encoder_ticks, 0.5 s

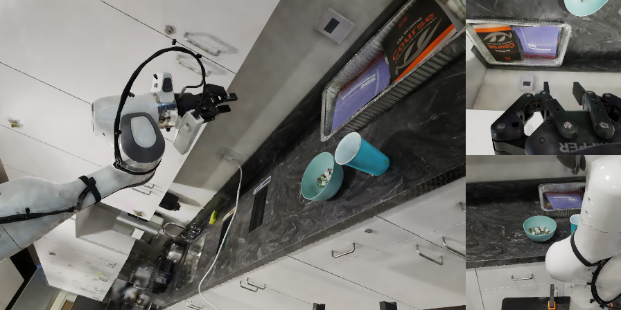R joints -9 -14 10 -134 4 161 -7, 619 11 447, 64 0 -76, -5 100 -4, 44. Camera 73 -539 541, 57 80 -21, 24 -40 -88
1946,1893,2163,520,2096,3885,1966,44

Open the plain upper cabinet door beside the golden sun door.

1842,1831,2293,569,1997,3981,2177,45
